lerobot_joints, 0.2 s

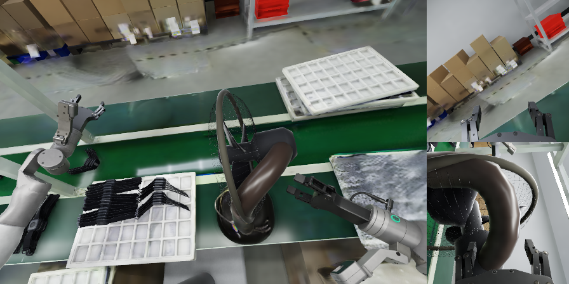R joints 42 113 -97 -99 -56 -36 -79, 251 -366 337, 59 81 -1, 1 1 100, 71. L joints -23 45 28 -95 -20 13 11, 644 267 335, 99 -14 1, -12 -85 -51, 71. Camera 121 -220 761, 54 7 -84, -6 -99 -13
{"right_j1.pos": 41.9, "right_j2.pos": 112.7, "right_j3.pos": -96.7, "right_j4.pos": -99.1, "right_j5.pos": -56.0, "right_j6.pos": -36.2, "right_j7.pos": -79.4, "right_grip.pos": 98, "left_j1.pos": -23.1, "left_j2.pos": 44.9, "left_j3.pos": 28.3, "left_j4.pos": -94.8, "left_j5.pos": -20.1, "left_j6.pos": 12.7, "left_j7.pos": 11.3, "left_grip.pos": 99}

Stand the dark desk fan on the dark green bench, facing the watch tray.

{"right_j1.pos": 56.3, "right_j2.pos": 114.2, "right_j3.pos": -106.1, "right_j4.pos": -96.7, "right_j5.pos": -60.7, "right_j6.pos": -40.8, "right_j7.pos": -79.6, "right_grip.pos": 100, "left_j1.pos": -23.1, "left_j2.pos": 44.9, "left_j3.pos": 28.3, "left_j4.pos": -94.8, "left_j5.pos": -20.1, "left_j6.pos": 12.7, "left_j7.pos": 11.3, "left_grip.pos": 100}
